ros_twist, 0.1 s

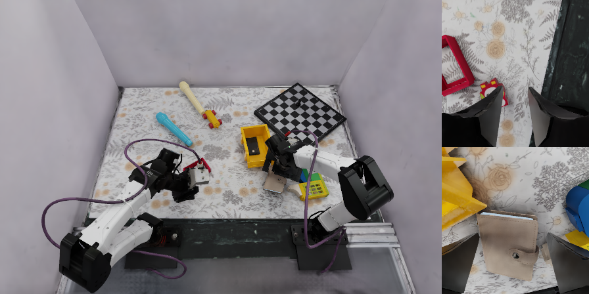R 239 -189 31, 34 -15 -93, -36 -93 2, 92. L 135 158 108, 10 -65 -75, -99 -16 1, 35. Camera -195 54 953, 53 0 -85, -1 -100 -1

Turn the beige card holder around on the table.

right_twist: {linear: {x: 0.012, y: 0.003, z: -0.006}, angular: {x: -0.04, y: -0.03, z: 0.00}}
right_gripper: {position: 0.092}
left_twist: {linear: {x: 0.000, y: 0.000, z: 0.000}, angular: {x: 0.00, y: 0.00, z: 0.00}}
left_gripper: {position: 0.034}
